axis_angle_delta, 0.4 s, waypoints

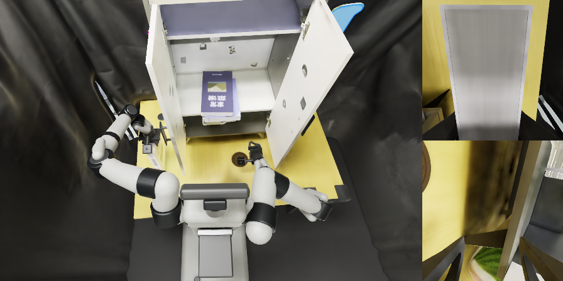R 423 -225 126, 88 16 -46, 43 19 88, 56. L 391 300 247, -11 -1 -99, -2 100 0, 34. Camera -176 11 1321, 48 -1 -88, -3 -100 -1

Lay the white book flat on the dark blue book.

right gripper: 5.6
left position: -13.8 -4.0 0.1; rotation: -0.84 0.06 0.53 11.4; gripper: 0.0
